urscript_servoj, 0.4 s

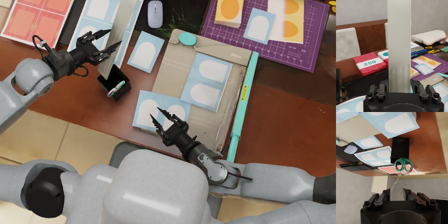R joints 25 35 -105 140 -122 -4 -37, 307 72 266, 49 79 -37, -87 48 -11, 30. L joints 110 -14 -70 -127 -71 24 4, 473 259 351, 79 -45 -42, -50 -87 -1, 50. Camera 35 -58 1589, 21 7 -97, 31 -95 0
servoj([0.4316, 0.6110, -1.8290, 2.4442, -2.1361, -0.0695, -0.6445]) # right
rq_move(169) # right
servoj([1.9112, -0.2470, -1.2303, -2.2107, -1.2414, 0.4201, 0.0628]) # left
rq_move(113) # left

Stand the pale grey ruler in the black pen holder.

servoj([1.9170, -0.2578, -1.2030, -2.2482, -1.2517, 0.3952, 0.0082]) # left
rq_move(232) # left
